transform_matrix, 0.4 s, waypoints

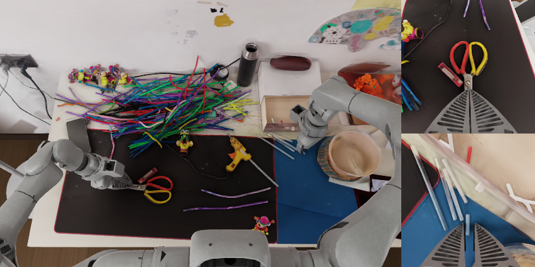R 448 -334 15, -5 -7 -100, 59 -80 3, 17. L 307 312 41, -4 -42 -90, -99 10 0, 0. Camera -15 40 1256, 39 1 -92, 0 -100 -1
right matrix: 0.803 0.594 -0.050 0.448 0.590 -0.804 -0.071 -0.334 -0.082 0.027 -0.996 0.015; gripper: 0.017
left matrix: -0.091 -0.995 -0.042 0.307 -0.900 0.101 -0.424 0.312 0.426 -0.001 -0.905 0.041; gripper: 0.000

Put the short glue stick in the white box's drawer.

right matrix: 0.802 0.595 -0.049 0.448 0.591 -0.803 -0.078 -0.335 -0.085 0.034 -0.996 0.013; gripper: 0.005
left matrix: -0.091 -0.995 -0.042 0.307 -0.900 0.100 -0.424 0.312 0.426 -0.001 -0.905 0.041
